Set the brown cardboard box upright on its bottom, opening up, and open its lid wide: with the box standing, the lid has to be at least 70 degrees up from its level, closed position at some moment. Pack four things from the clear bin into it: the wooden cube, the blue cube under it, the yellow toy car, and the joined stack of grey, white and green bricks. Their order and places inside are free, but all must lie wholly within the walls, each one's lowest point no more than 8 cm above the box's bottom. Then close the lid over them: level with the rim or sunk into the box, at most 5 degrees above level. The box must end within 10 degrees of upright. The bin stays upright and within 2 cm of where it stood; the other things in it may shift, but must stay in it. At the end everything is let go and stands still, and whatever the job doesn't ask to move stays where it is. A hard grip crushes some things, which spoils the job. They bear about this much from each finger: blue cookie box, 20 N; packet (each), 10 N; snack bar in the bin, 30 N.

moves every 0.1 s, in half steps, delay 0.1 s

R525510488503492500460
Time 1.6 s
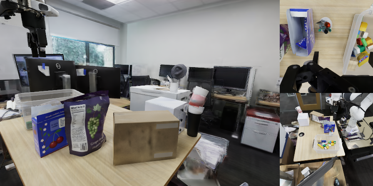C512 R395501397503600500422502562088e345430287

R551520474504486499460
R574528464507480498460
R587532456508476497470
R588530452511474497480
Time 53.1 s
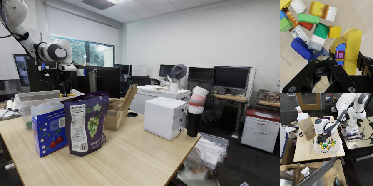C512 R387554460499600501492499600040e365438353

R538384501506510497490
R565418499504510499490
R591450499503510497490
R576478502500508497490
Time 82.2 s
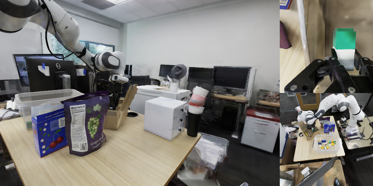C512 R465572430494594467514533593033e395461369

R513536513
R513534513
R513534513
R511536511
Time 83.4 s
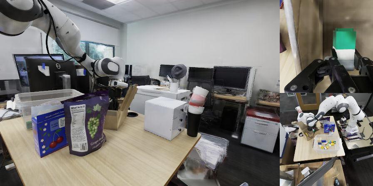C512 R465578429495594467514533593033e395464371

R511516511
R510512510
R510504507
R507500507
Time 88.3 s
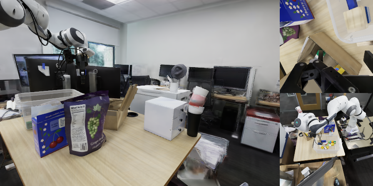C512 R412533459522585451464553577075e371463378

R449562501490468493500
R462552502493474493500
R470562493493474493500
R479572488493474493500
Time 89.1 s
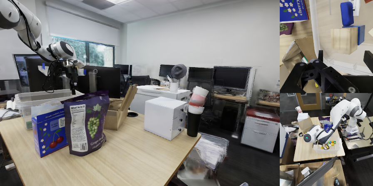C512 R401551457534579449451561562075e364463378

R512542476500488497500
R514536477501488496500
R512528479503490497500
R511520480503490497500
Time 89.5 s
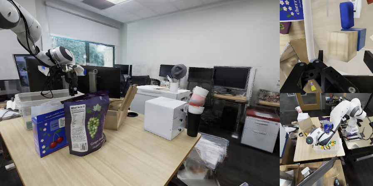C512 R402558455536578449450562560075e364463378

R508514480503492497500
R508510480503492497500
R508510480503492497500
R510510481503492497500
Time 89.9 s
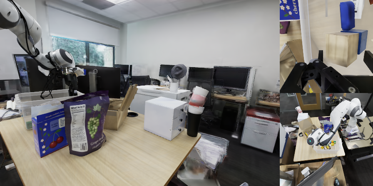C512 R403561453537578449449563559075e364463378

R507508484504492499500
R507502487504494499500
R506498489504494499500
R507494490504494499500
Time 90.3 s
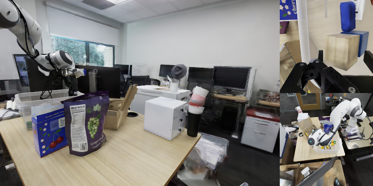C512 R403563453537578449448563558075e364463378

R506494491504494499500
R506496491504494499500
R504498487
R501502484
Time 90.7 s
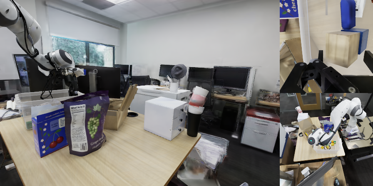C512 R404561453538579452448561559075e364461377

R498506484
R498508490
R497508494
R497504500
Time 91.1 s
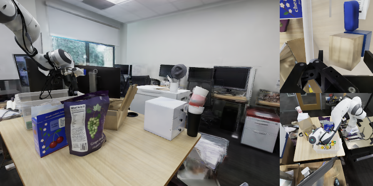C512 R404562451538579452447562558075e364459376

hold
R499500504
R501498504
R501498504
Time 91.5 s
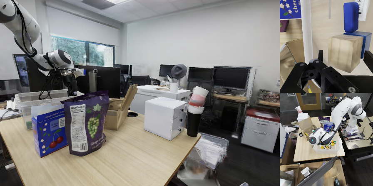C512 R403562452539579452447562558075e364459376

R501498504
R501500504
R501500504
R501500504
R501500504
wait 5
R506512491
R510522484
R511528483
R510530484
R507532487
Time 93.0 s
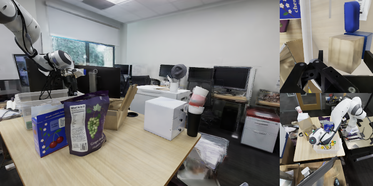C512 R404564450539578451447563558075e364460376

R506532491
R504532493
R503532494
R503528494
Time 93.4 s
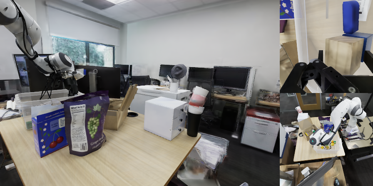C512 R405567450539578451447563557075e364461377

R503524494
R501518496510500507500
R499514499517500514500
R493512502524502521500
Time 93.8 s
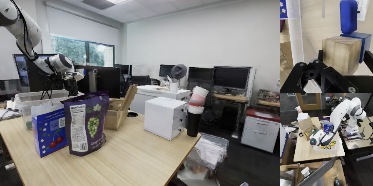C512 R405569451539579452447562558075e364461377

R484508499529502528500
R476504499533500532500
R469504498534498536500
R463502498534498536500
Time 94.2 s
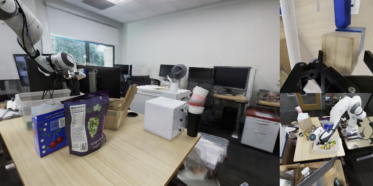C512 R406569454529589464442546567075e368456373

R463498495532498536500
R467496488523498528500
R469492486522498524500
R467492491520498522500
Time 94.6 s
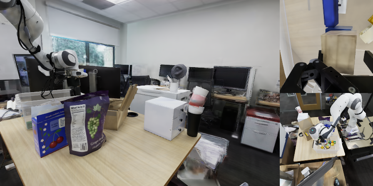C512 R403570456518596476437530572075e371450368

R469492489519498521500
R470490491520498522500
R472490492523498525500
R476490488517498520500
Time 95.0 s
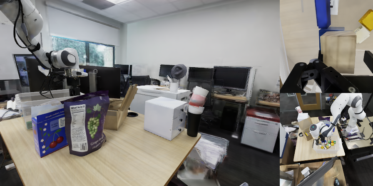C512 R401569458509598485434517574075e372448365

R483490483512500514500
R484492482507500510500
R483494483504498507500
R483494483504498507500
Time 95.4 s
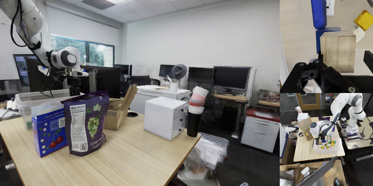C512 R400569458506599489434513574075e373446363

R484494485504498507500
R488494483
R494494486
R498496490
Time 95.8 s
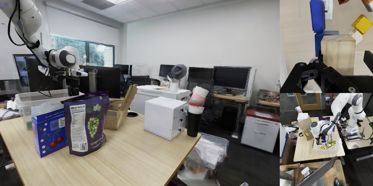C512 R399568457503599490433509574075e373444361

hold
hold
R501504504
R501504504
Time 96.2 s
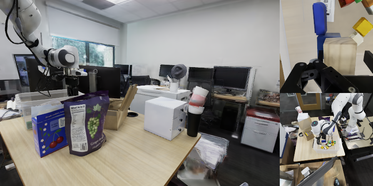C512 R398568456503600491433509574075e373444360

R501504504
R501504504
R501504504
R501504504
R501504504
R501504504
R501504504
R501504504
R501502504
R501502504
R501500504
R501498504
R501498504
R501498504
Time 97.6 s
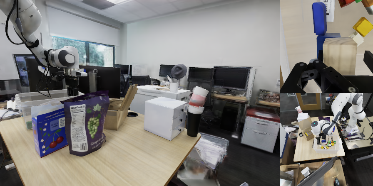C512 R398568456503600491433509574075e374444360

hold
hold
hold
hold
